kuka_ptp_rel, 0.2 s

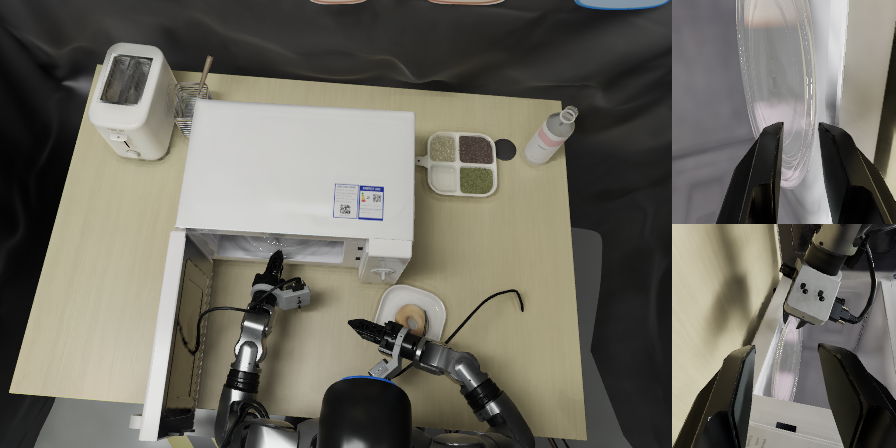R joints -20 -42 31 -17 -51 -34 13, 216 14 114, 29 91 -30, 10 28 95, 35. L joints -11 30 -1 -8 63 0 -24, 353 186 74, 92 -12 -38, -38 4 -92, 19. Camera 76 56 1138, 32 1 -95, 8 -100 1

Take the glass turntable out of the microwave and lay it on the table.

R: GRIP(35.3)
L: PTP_REL {A1 -0.55, A2 -0.21, A3 -0.36, A4 1.59, A5 0.24, A6 -0.27, A7 1.04}
L: GRIP(20.0)
